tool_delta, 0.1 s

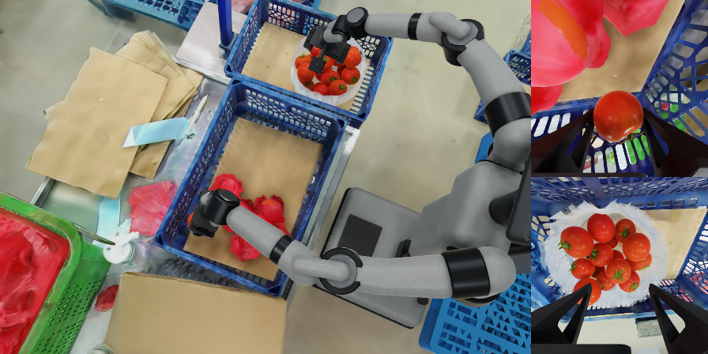R 189 1237 729, -2 100 8, -90 -5 42, 89. L -177 1142 169, -39 90 -22, -19 -31 -93, 68. Camera 1448, 0 97 25, 100 0 0

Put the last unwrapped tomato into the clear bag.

R525502436499521503501 L506481445528512495497
